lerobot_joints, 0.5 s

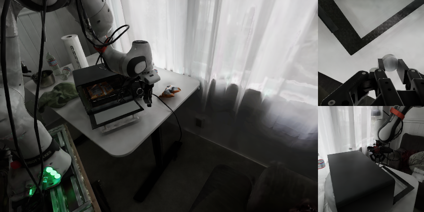R joints -4 23 11 -132 -13 155 62, 520 83 57, 0 0 -100, 68 73 0, 27. Camera 168 -574 640, 41 65 -63, 81 -58 -7
{"j1.pos": -3.8, "j2.pos": 22.6, "j3.pos": 11.4, "j4.pos": -131.7, "j5.pos": -12.7, "j6.pos": 154.6, "j7.pos": 62.0, "grip.pos": 30}

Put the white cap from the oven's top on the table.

{"j1.pos": -1.8, "j2.pos": 29.9, "j3.pos": 9.2, "j4.pos": -127.9, "j5.pos": -14.5, "j6.pos": 157.9, "j7.pos": 63.5, "grip.pos": 0}
